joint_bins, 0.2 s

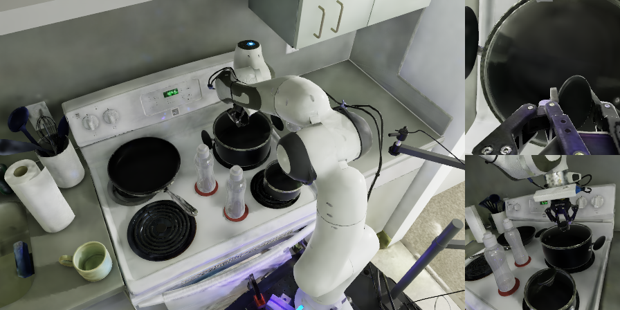R joints -3 12 -14 -105 5 120 -19, 606 -169 148, 5 0 -100, 2 100 0, 36. Camera -173 477 1147, 51 -39 -76, -61 -79 0

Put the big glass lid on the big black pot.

128 128 128 128 128 129 128 172
